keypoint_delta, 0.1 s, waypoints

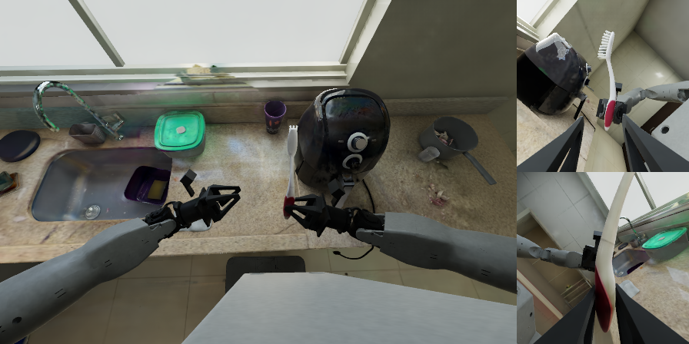R 87 508 132, -96 -14 23, 12 56 82, 22. L -54 492 159, 92 -23 32, 7 -69 -72, 47. Base. Head 0 65. Camera 736, 1 91 41, 100 -1 0

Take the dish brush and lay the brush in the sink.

R473502507503508514497483477 L511500499497489494501495501 B500500500 E500500
